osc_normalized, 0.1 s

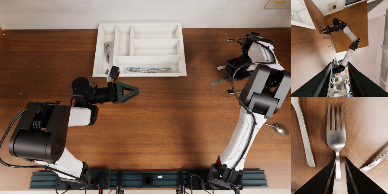R 448 -393 13, 1 0 -100, -95 -32 -1, 22. L 295 49 185, 11 -99 2, -24 -1 97, 39. Camera -5 10 813, 40 0 -91, 0 -100 0

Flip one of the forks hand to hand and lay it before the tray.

[0.008, -0.001, 0.003, 0.004, -0.004, -0.001, 1.00, 0.000, 0.000, 0.000, 0.000, 0.000, 0.000, 0.15]
